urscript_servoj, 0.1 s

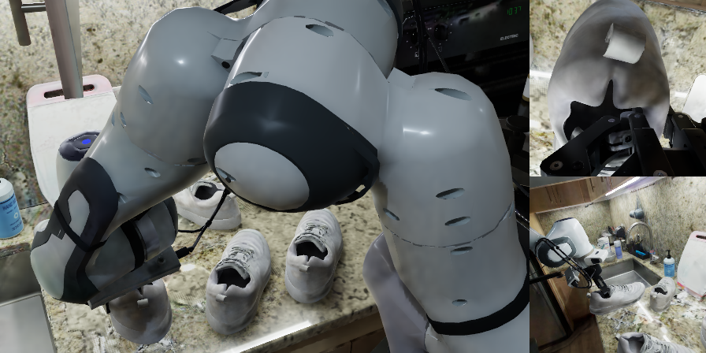R joints 72 22 -57 -139 27 158 11, 518 89 143, 17 -7 -98, 29 96 -2, 19. Camera -130 476 883, 53 -63 -57, -77 -64 0
servoj([1.2574, 0.3801, -0.9887, -2.4310, 0.4631, 2.7604, 0.1868])
rq_move(200)

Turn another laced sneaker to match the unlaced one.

servoj([1.2684, 0.4847, -1.0159, -2.3523, 0.5097, 2.6944, 0.3976])
rq_move(255)
